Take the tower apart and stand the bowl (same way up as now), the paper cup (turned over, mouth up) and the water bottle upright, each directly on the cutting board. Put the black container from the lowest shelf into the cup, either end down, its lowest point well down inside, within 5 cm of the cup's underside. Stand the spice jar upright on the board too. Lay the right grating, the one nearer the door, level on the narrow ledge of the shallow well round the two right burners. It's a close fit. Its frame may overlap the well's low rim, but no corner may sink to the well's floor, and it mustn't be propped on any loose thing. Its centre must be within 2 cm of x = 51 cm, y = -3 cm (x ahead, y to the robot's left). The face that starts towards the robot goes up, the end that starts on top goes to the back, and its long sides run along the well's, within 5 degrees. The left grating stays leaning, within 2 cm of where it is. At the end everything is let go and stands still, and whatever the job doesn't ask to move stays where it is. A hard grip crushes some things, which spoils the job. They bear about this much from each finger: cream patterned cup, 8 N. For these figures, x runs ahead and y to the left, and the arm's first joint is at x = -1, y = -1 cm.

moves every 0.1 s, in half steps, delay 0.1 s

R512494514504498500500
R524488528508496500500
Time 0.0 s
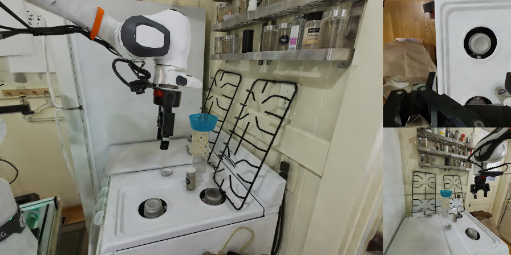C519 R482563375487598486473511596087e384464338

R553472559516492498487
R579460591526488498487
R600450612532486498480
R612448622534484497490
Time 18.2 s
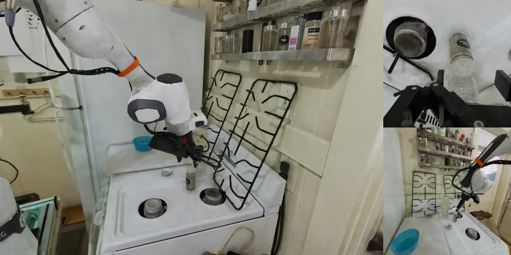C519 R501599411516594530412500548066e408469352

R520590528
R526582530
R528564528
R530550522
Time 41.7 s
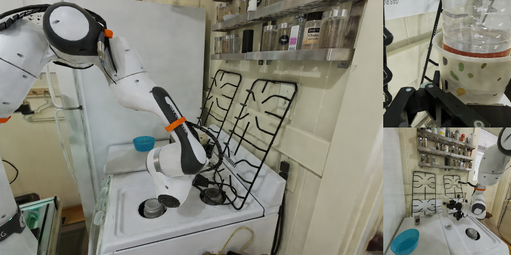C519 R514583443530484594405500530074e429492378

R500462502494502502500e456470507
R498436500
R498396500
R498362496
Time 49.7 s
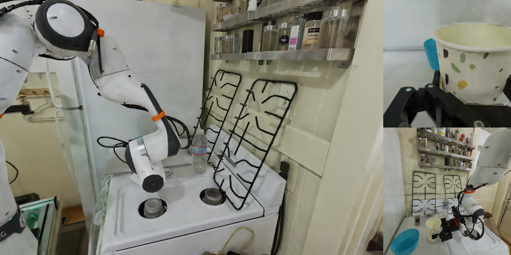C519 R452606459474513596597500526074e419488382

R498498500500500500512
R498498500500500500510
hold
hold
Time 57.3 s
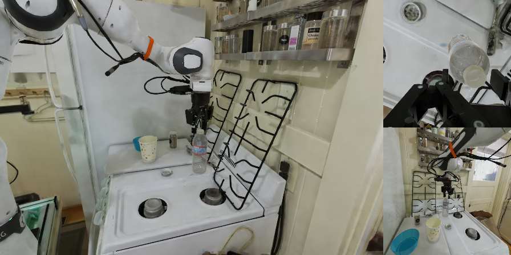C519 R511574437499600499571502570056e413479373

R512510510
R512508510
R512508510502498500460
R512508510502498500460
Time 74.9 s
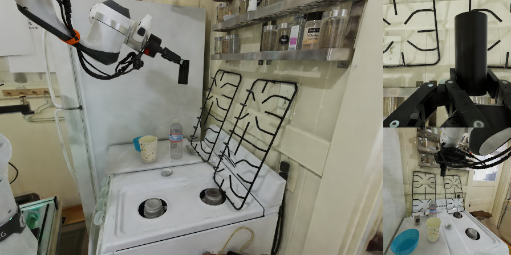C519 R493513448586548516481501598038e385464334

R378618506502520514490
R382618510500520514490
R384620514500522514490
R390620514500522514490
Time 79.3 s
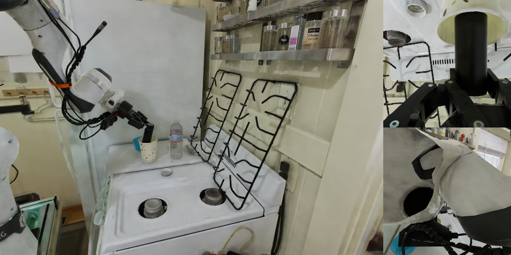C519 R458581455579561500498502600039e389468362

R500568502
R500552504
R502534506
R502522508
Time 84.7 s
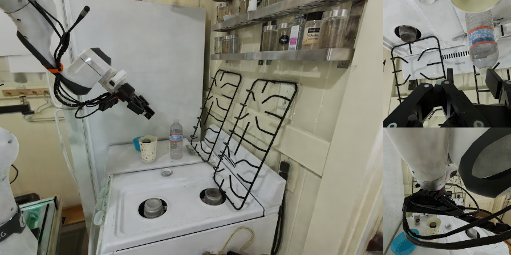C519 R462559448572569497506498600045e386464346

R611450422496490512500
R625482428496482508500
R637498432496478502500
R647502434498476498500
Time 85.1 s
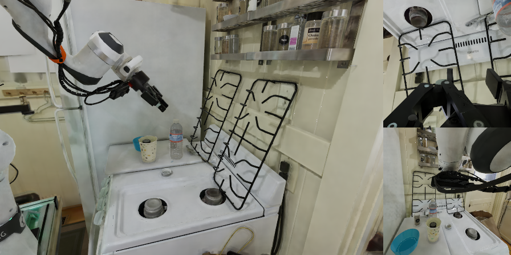C519 R480550435568573498504499600045e386464336

R651502436498476496500
R653500438496474494500
R657500442496474492500
R663504445494474492500
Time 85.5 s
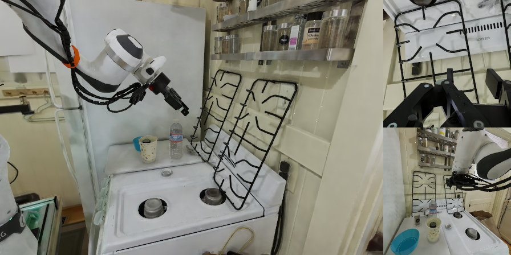C519 R504550422569572508492497600045e390464334

R671506449492472490500
R675510455488470488492
R677514461486468486492
R648516478486474486492
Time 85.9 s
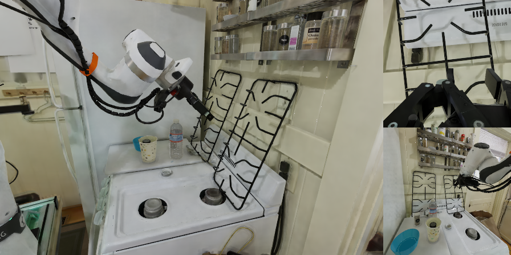C519 R522550412569570515480498598040e395465337

R622516490488478488500
R582512507490486490500
R556508515492490494500
R538502517494494494500
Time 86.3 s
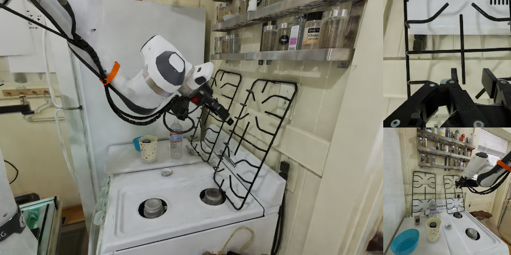C519 R536553408570568519472502596036e403466345

R530498514494496496500
R526498512494496496500
R524498510494496496500
R522502510
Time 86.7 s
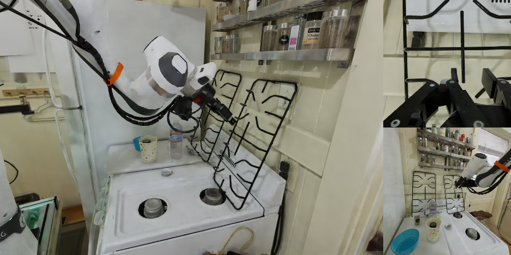C519 R538552408571568519470504595036e404467347

R516504508
R510504506
R504502502
hold
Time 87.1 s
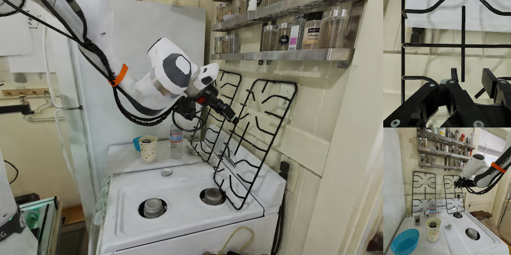C519 R540553410571567519470506595036e406468349

R498496498
R496496498
R496498498
R494498498
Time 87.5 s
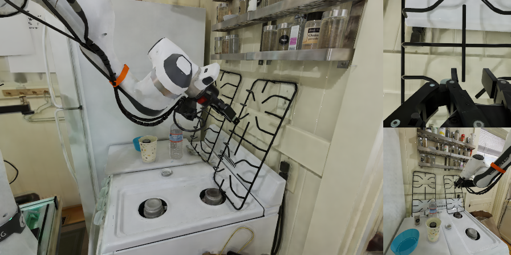C519 R541553410572567519470506595036e406468349

R494498498
R494498498
R494498498
R494498498
R494498498
R494500498
R494500498
R494502498
R494504498
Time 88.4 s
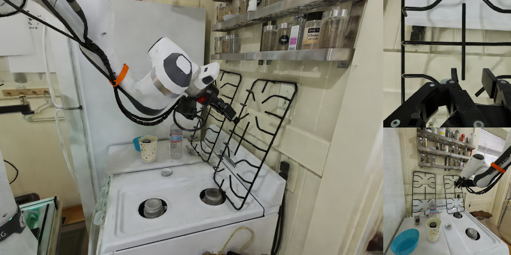C519 R541552410572567519470505595036e406468349

R496504498
hold
hold
hold
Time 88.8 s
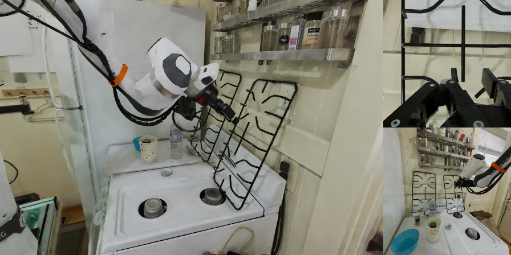C519 R540552410571567519469505595036e406468349

hold
R508506502
R516514506
R534534511500502500500
R554552517498504498500
R568560521
R580562527
R582556527
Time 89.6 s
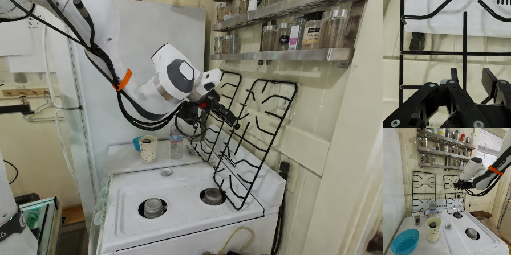C519 R543558410571568518470507595036e409470353

R580550527
R566542523
R552534519
R538526515
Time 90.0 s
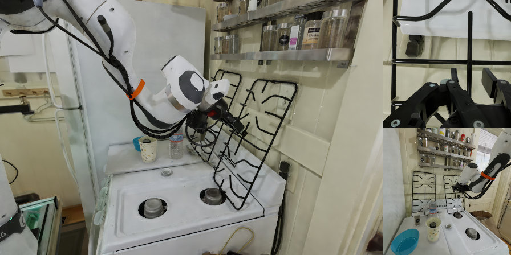C519 R550566412571568517470507595036e416474360

R528518514
R526510512
R524506510
R524504510
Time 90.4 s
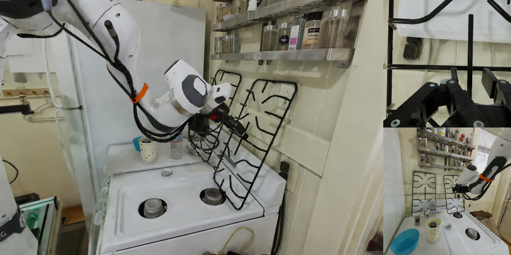C519 R551567412571568517470507595036e417476362

R522504510
R522506510504502498464
R520506510502502498464
R514506508502502498467
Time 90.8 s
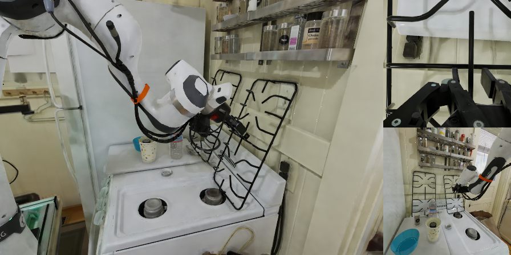C519 R553567413572567518471506595023e418476362

R510506504500502500477
R504504502500500500486
R500500502500500500492
R500500502500500500492
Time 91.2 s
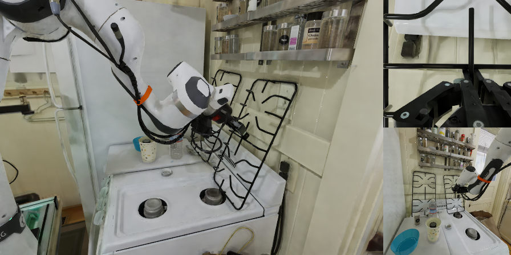C519 R554568413572567517471506596008e419477363

R500500502500500500492
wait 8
R498492500
R496484500
R492466498
R488446496
R472434490500500506492
R456422485498500512492
R430420475496498524492
R405418463495496534492
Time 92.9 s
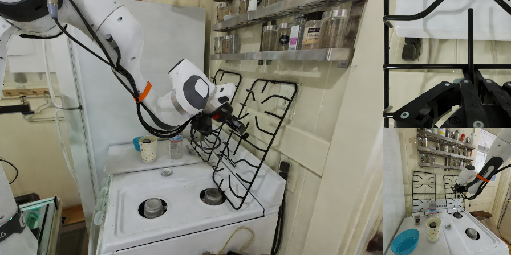C519 R552567413569571516473505596008e418476360

R387422456493494540492
R377426452491492542492
R375446456489490544492
R377462460489490544492
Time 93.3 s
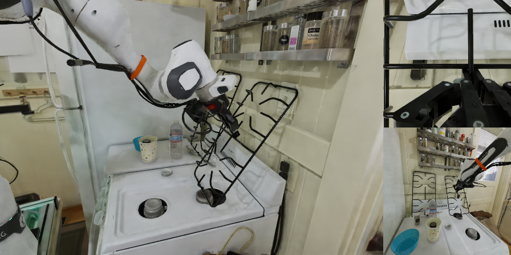C519 R540565407548587512474501597008e411470352

R383488466489490546492
R392508470489490546492
R400524472487490548492
R408532475487490548492
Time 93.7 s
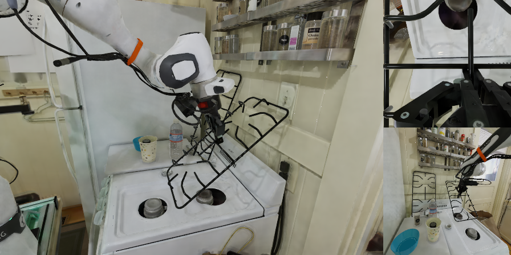C519 R526571403527596507474501597008e408469350

R418536479487490550492
R426540483487492550492
R430542485487492550492
R432544487487492550492
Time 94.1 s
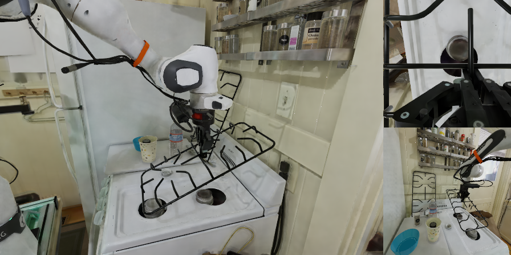C519 R511585397497600497473502596008e413471353

R438544489489492548492
R444544491491492544492
R460544495495492536492
R470544498498494528492
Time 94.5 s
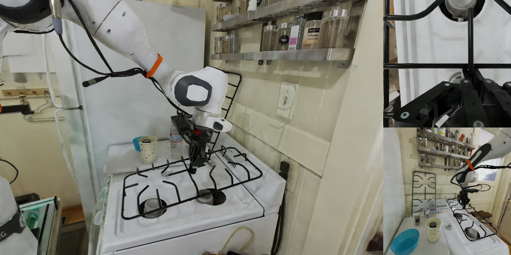C519 R503599395475596490472503596008e422477359

R482540502500494520492
R486536504502494516492
R492516506504494510492
R496500508504494508492
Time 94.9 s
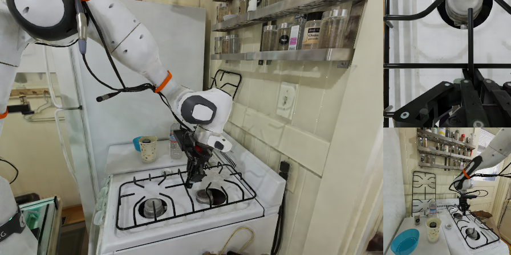C519 R501611394468594488472503596008e428483362

R498478510506494504492
R496462510506494504492
R496454510508494502492
R494450510508494502492
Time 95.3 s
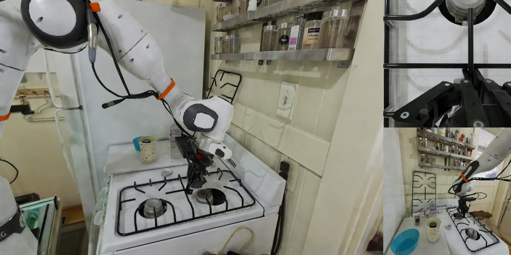C519 R502616394467594487472504596008e431486364

R492450508508494502492
R490452506506496504492
R488454504506496504492
R486458500
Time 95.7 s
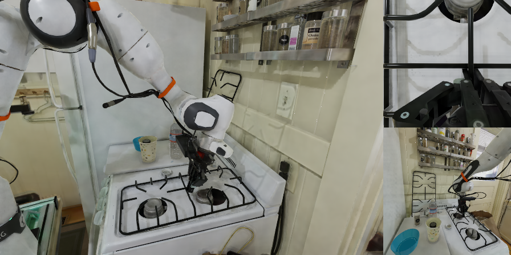C519 R502614395467594489470501595008e431485363

R486470498
R488486496
R490500496
R492510496
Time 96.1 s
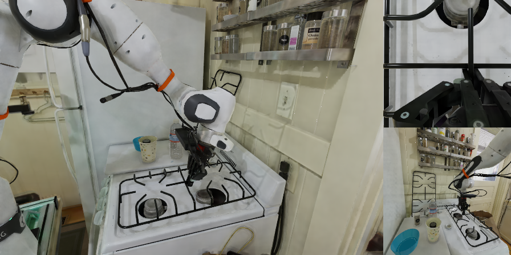C519 R501609396467594490469500595008e429483362

R494512496
R498508498
R504506502
R506504502
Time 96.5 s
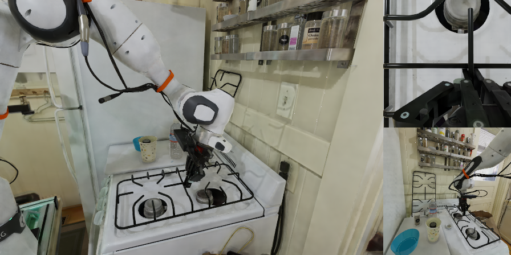C519 R500610395465593489469500595008e429483362

R508502504
R508502504
R506502504
R506502502
R504502502
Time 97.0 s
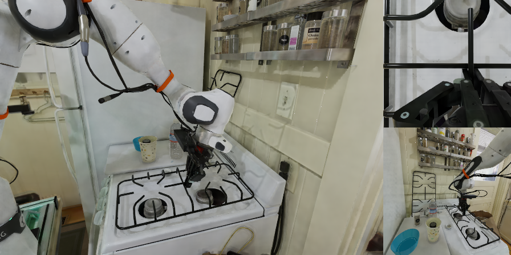C519 R500610395466593489469500595008e429483362

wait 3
R502506500498500500492
R502508502496500502492
R502514502494502502492
R502520502492502504492
R504520502492502504492
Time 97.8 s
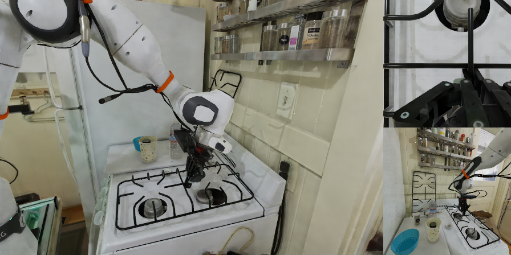C519 R500611395466593489469500595008e430484362

R506520502492502504492
R506520502492502502492
R506514500492502502492
R506514500492502502492
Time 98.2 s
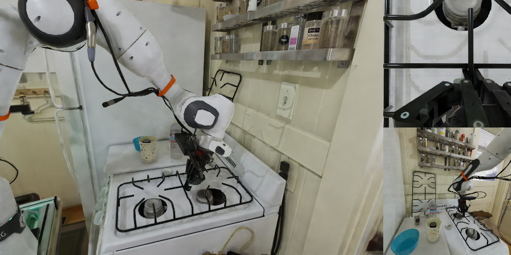C519 R500614396465593488469500595008e431485363

R506516498494502500492
R506514498494502500492
R506516496494502500492
R506518498494502500492
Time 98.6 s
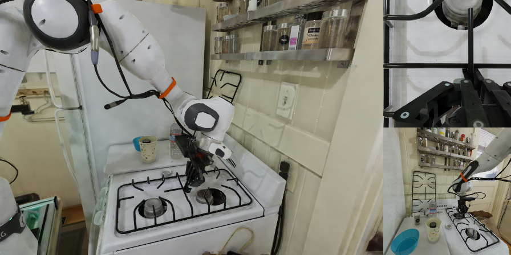C519 R500616396464592487469501595008e432486364

R508516498
R508518498
R508520500
R508516500
